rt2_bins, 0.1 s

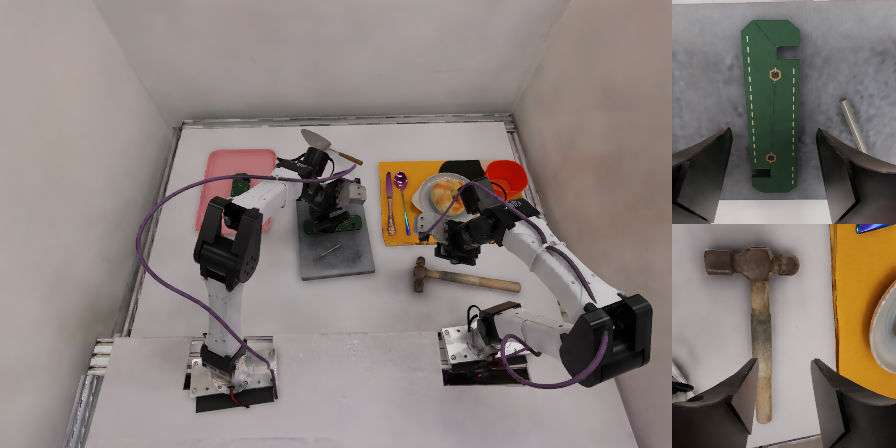R 199 -251 128, 20 30 -93, 96 -24 13, 43. L 362 31 70, 0 -54 -84, -100 0 0, 70. Camera -148 63 954, 49 -4 -87, -11 -99 -2

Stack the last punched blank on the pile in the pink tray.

0 128 128 128 128 128 128 135 128 128 125 128 128 128 63
